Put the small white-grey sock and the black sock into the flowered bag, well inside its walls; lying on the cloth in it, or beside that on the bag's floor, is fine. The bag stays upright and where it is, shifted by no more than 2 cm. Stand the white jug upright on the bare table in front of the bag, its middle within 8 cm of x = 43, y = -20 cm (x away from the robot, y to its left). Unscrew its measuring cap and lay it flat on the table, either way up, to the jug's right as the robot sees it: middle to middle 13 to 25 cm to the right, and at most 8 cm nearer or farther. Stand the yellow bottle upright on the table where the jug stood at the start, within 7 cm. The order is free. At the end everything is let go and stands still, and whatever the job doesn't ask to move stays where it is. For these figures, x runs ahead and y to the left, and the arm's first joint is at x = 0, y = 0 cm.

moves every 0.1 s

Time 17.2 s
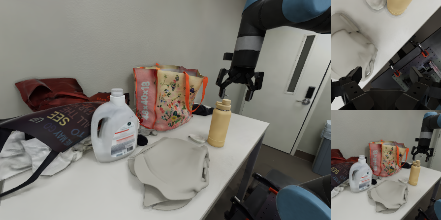C519 R563526370499600500600501492085

R503497510500495500500
R506495519500491500500
R511490536500483500500
R514488545500479500500
R518488556500474499500
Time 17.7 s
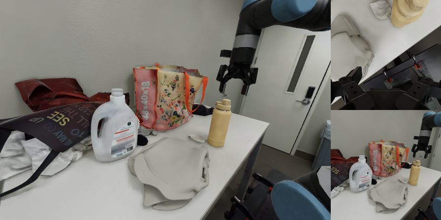C519 R567522384499600500599501514085

R519491558500473499500
R520496561500473499500
R520500561500475500500
R518504554500478500500
R516505547500481500500
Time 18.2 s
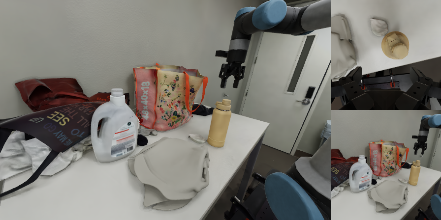C519 R576520411500600500586500552085

R511504532500487500500
R508503523499491500500
R504502510499496500500
R502502505
hold
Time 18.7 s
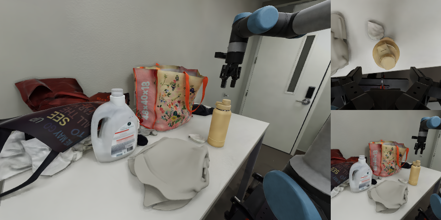C519 R578521418500600500580500560085

hold
R500512499
R500524499
R500535499
R500538499
R499536499
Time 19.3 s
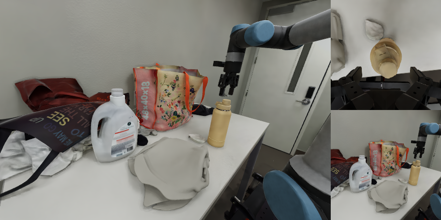C519 R578533418500600500580500560085

R499532499
R500529499
R500530498
R500527498
R500524498
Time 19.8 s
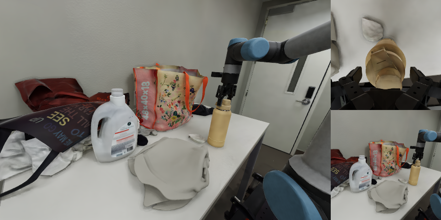C519 R578545418500600500580500560085

R500514499
R500507499
R500502499
R500502498
R500502498
R500502499
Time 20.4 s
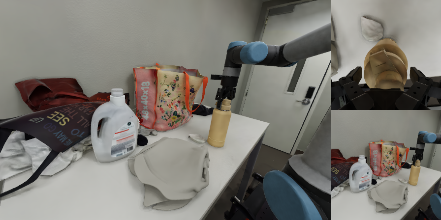C519 R578547418500600500580500560085

hold
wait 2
R500500499500500500460
R500500500500500500460
R500500500500500500460
R500499500500500500460
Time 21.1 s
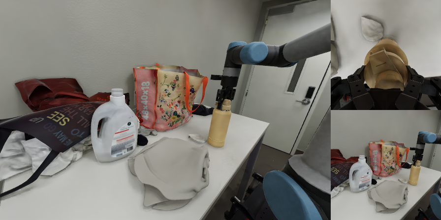C519 R578548418500600500580500560067

R500500500500500500460
R500499500500500500460
R500490500500500500460
R500481500
R500470500501500500460
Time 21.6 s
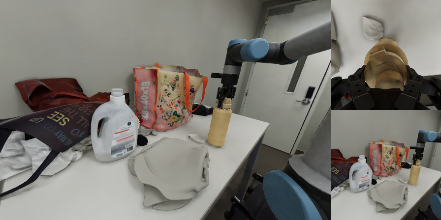C519 R578544418500600499580501560065

R500464501501500500460
R500466501501500500460
R500473501
R500484501
R500491501
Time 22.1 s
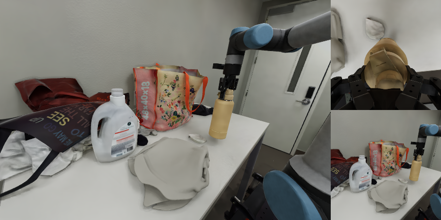C519 R578534418500600499580501560065

R500495501
R500496501
R500496501
R500496501
R500497501
R500498501
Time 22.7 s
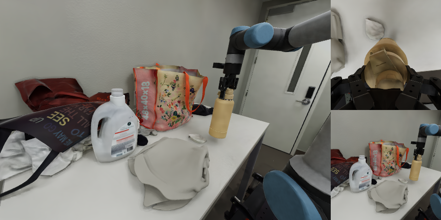C519 R578533418500600499580501560065

hold
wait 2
R504500510500505500490
R509500519500510500490
R517502535500518500490
R522503544500523500490
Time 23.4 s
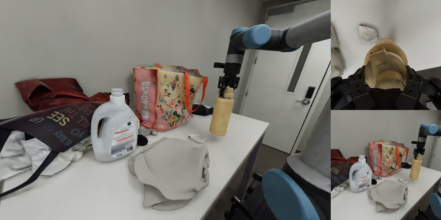C519 R582533426500600500588500548065

R528504558500529500490
R531504563500532500490
R531506563499532500490
R529507558499531500490
R522511543499523500490
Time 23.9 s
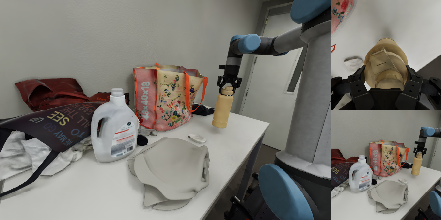C519 R595534453500600500600500502065

R516514531499517500490
R508522515499507500490
R504527509499503500490
R501527502
R501522501
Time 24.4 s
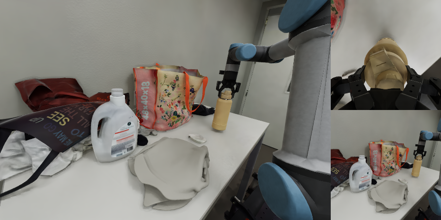C519 R598542460500600500600500492065

R501518499
R501517499
R500512499
R500508499
R500505499
